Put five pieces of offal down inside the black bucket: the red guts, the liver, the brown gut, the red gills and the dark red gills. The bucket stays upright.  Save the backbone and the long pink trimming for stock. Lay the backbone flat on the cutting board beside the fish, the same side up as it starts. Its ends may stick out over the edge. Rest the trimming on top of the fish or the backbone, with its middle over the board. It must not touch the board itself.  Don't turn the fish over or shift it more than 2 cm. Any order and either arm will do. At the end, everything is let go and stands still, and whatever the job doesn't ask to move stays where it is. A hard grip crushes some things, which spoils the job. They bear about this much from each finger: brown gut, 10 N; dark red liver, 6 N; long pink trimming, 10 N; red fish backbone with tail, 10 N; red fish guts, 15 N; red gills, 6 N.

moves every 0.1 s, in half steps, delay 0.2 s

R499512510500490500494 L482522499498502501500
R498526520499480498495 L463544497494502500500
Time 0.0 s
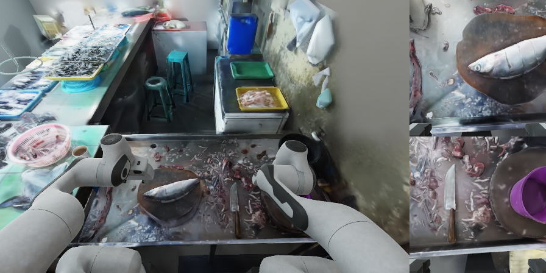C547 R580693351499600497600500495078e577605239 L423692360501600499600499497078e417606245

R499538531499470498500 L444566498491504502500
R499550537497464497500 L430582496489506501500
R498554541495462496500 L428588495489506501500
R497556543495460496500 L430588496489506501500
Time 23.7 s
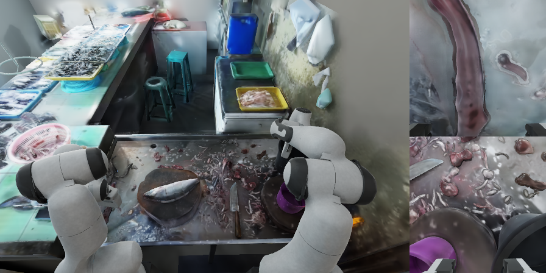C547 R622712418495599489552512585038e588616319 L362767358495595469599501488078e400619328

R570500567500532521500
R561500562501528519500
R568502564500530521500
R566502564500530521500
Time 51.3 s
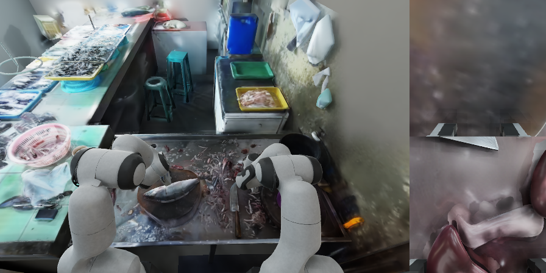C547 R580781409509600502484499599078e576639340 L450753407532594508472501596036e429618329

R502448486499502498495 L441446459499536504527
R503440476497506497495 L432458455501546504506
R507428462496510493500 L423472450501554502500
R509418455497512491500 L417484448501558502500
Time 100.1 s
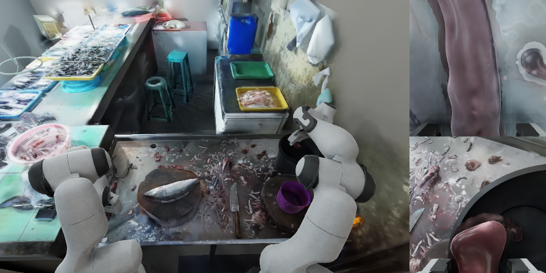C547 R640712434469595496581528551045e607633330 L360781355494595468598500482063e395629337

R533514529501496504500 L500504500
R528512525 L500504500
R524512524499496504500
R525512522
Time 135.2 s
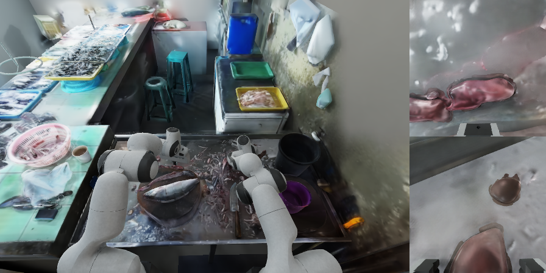C547 R583781475526588541586499448065e565688350 L455767434496599483597500477000e432645350

R502510509
R500512508
R500514506
R500516506496500505500
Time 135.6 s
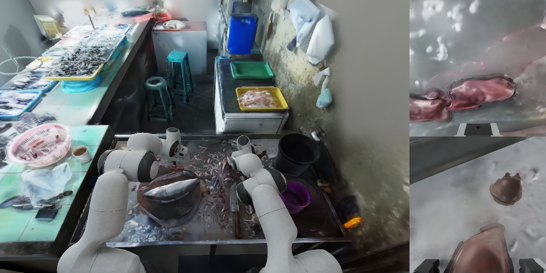C547 R583781475526588541586499448065e565689350 L455767434496599483597500477000e432645350

R501520504496500505500
R501522504496500505500
R500500500500500500500
hold
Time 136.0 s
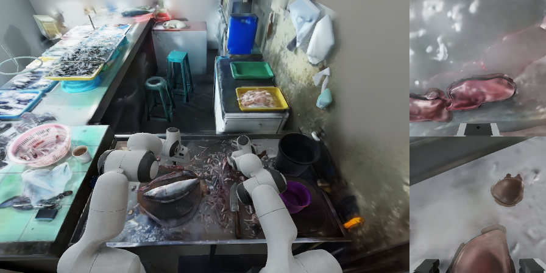C547 R583781476526587541586499449065e566689350 L455767434496599483597500477000e432645350

hold
hold
R500500500
R500498500
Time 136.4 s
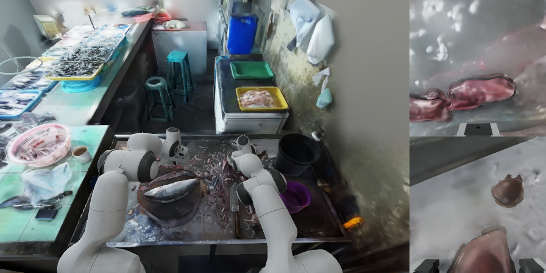C547 R583781476526587541586499449065e566689350 L455767434496599483597500477000e432645350

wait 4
R500498500500500500479
R500498500500500500479
R500498500500500500489
hold
hold
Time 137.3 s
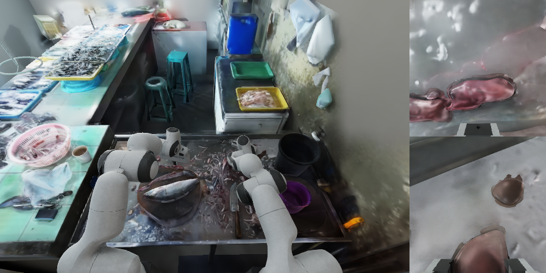C547 R583781476526587541586499449042e566689350 L455767434496599483597500477000e432645350

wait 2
R499490498 L503516497
R497480495 L506534495500498500500
R495466490 L506546493
R493458488 L506550493500496500500
R494456486 L504546495
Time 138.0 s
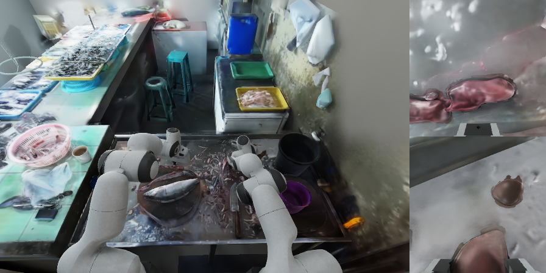C547 R583780476526587542586499449042e565687350 L455769434496599483597500477000e432646351

R496466486 L502532499
R500478487 L502526501
R501490490 L503524503
R502496492 L505524506
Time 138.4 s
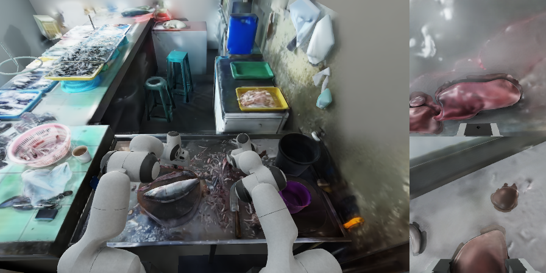C547 R582775475526587541585499448042e563682350 L455774433497598483597499477000e433649352

R502498494 L505520506
L505522506
L503524505
L503522505
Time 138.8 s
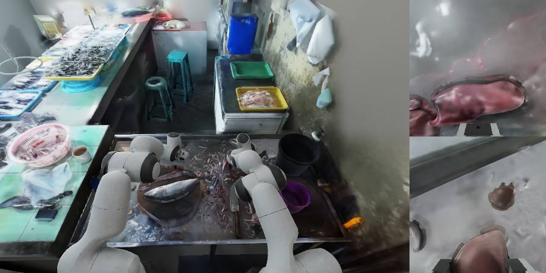C547 R582775474526587541585499448042e562680350 L455776433497599483597499477000e433650352

L503522505
L503518505
L503512505
L503510505
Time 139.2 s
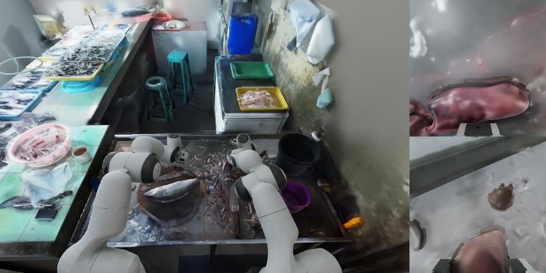C547 R582774474526587541586499448042e562679350 L455778432497599483597499477000e433652353

L503508505
L503508505
L503508505
L503508505
L503506503
L501504502
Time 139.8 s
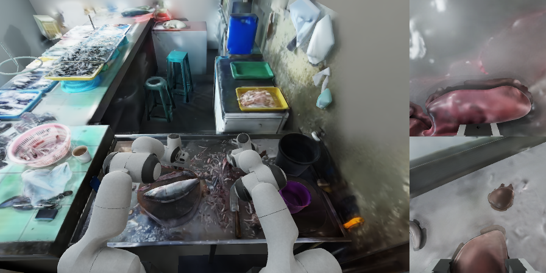C547 R582774474526587541586498449042e562679350 L455779433497599483597499478000e433652353

hold
hold
hold
hold
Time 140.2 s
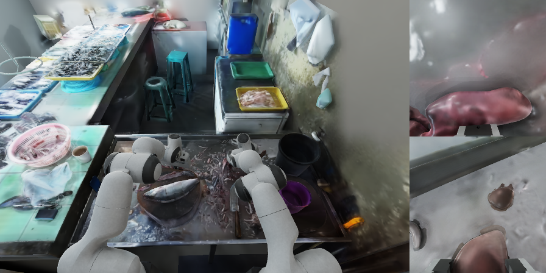C547 R582774474526587541586498449042e562679350 L456779433497599483598500479000e433653353

R502472501
R504444499
R516406488496490505500
R528380477491478508500
R544368459486468511500
R556364446483460514500
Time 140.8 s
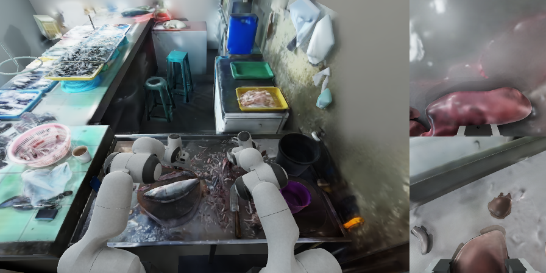C547 R583765475524587542588499452042e564671349 L456780433497599483598500479000e433653353

R561368437481456513500
R559372430479454515500
R556376425477452514500
R553376426477452514500
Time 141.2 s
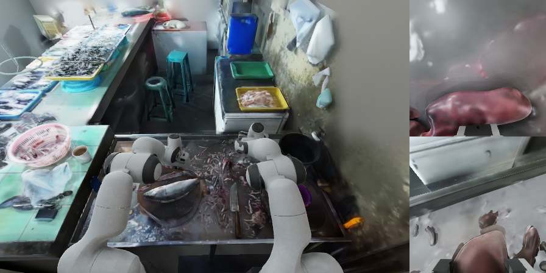C547 R592746470510591541596503471042e574652346 L456780433497599483598500479000e433653353

R557380427478452512500
R563386429479452513500
R573402432479452515500
R580416434479454515500
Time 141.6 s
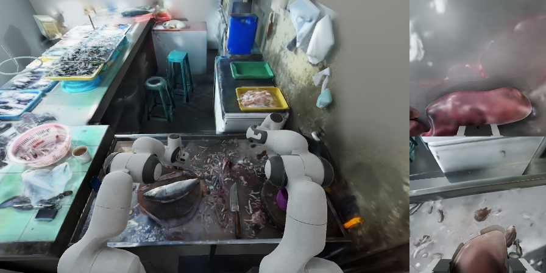C547 R601728462496594533600506495042e587637338 L456780433497599483598500479000e433653353

R587438440481458515500
R588452449483460514500
R574466464486468512500
R576478471488468513500
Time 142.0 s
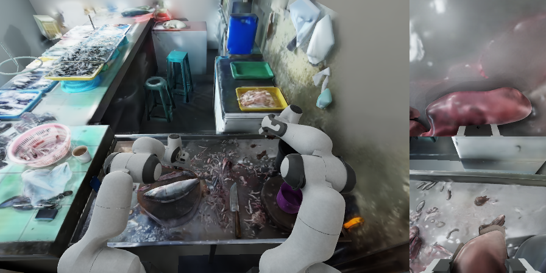C547 R613716453484596521598513517042e595630332 L456780433497599483598500479000e433653353

R579484474488468513500
R582490477488470513500
R594496480488472513500
R597502483490472514500
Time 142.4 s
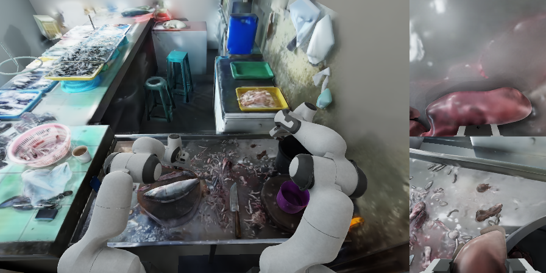C547 R623713446477597512593518533042e601630330 L456780433497599483598500479000e433653353

R594506486490472512500
R573506495493480510500
R563506498491482508500
R554504500492484506500
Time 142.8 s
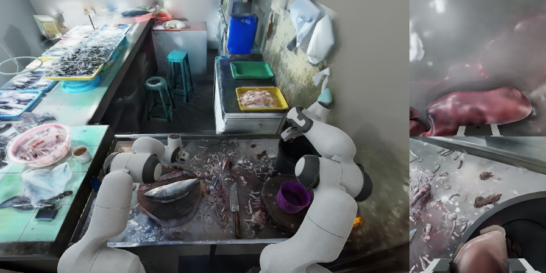C547 R635713442471596505586524544042e607634331 L455780433497599483598500479000e433653353

R552504499492486506500
R552504499493488504500
R551504498493490502500
R547504497493492502500
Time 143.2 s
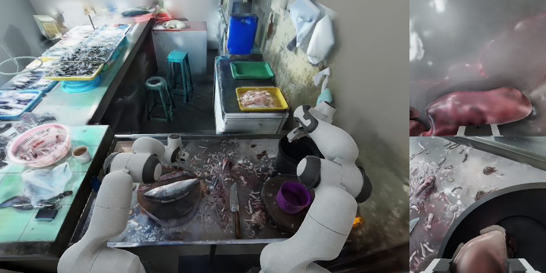C547 R640713440468595500582528550042e610639332 L455780433497599483598500479000e433653353

R542504498493492502500
R540504498493492502500
R540504498494494500500
R539504497496494501500
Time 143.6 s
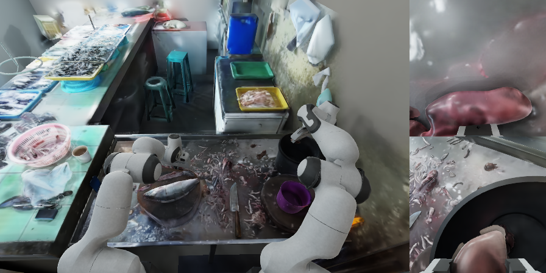C547 R644713440467594497579530553042e613642333 L455780433497599483598500479000e433653353

R532504497
R528504498
R524504497
R520504498
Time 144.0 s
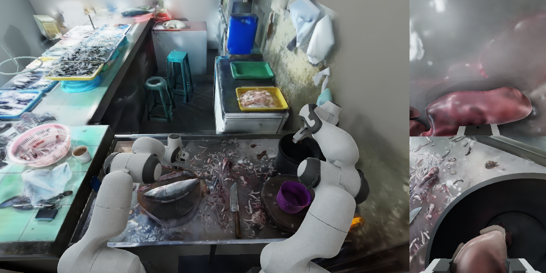C547 R646713439466594496578530555042e614644334 L455780433497599483598500479000e433653353

R520504498
R520502498
R519500499
R515496505
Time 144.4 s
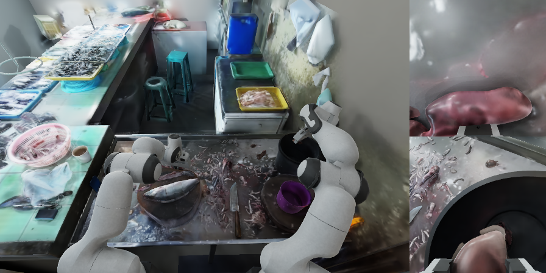C547 R647714439466594494577531555042e614646335 L455780433497599483598500479000e433653353

R511492505
R505490506
R499492504
R498496501
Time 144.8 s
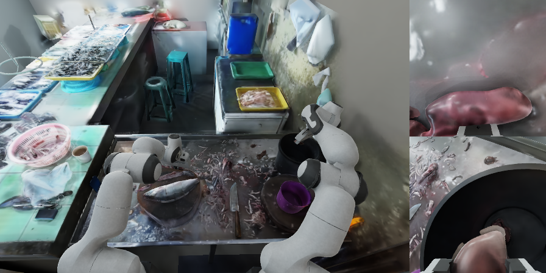C547 R649714439466594494577531555042e615648335 L455780433497599483598500479000e433653353

hold
hold
hold
hold
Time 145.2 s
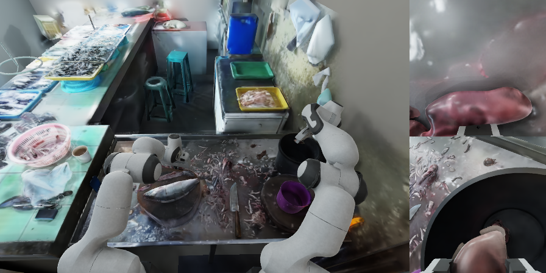C547 R649713439466594495577531555042e615648335 L455780433496599483598500478000e433653353

hold
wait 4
R496526499
R496552499
R498578499
